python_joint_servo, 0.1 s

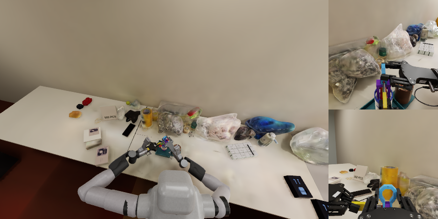R joints 21 33 -57 -102 30 -13 -19, 486 47 255, 78 60 17, 61 -80 2, 38. L joints -47 74 73 -117 -67 5 -9, 447 108 223, 57 -73 -37, -79 -62 1, 9. Camera -42 72 1269, 65 -1 -76, 0 -100 2
right.servo_j([0.372, 0.575, -1.002, -1.787, 0.523, -0.225, -0.331])
right.gripper.move(0.038)
left.servo_j([-0.829, 1.295, 1.266, -2.038, -1.161, 0.089, -0.161])
left.gripper.move(0.009)

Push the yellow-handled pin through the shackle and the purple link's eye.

right.gripper.move(0.027)
left.servo_j([-0.835, 1.272, 1.264, -2.028, -1.160, 0.102, -0.153])
left.gripper.move(0.000)
